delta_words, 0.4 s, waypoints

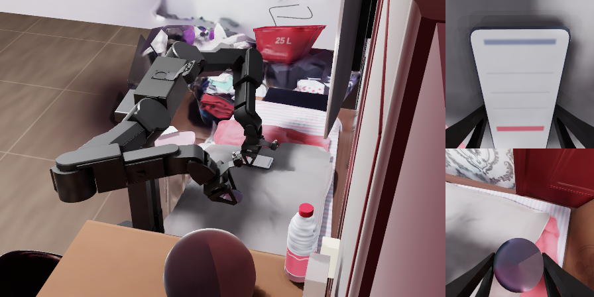R 28 1085 1209, 64 77 0, 2 -1 -100, 54. L 121 1439 1825, 1 100 0, -34 1 -94, 74. Base. Camera 1478, 0 61 80, 100 0 0

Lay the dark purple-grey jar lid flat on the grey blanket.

R right 24 down 25 away 33 ccw 5 close 41 L down 3 away 1 tipaway 0 open 18 B500500500
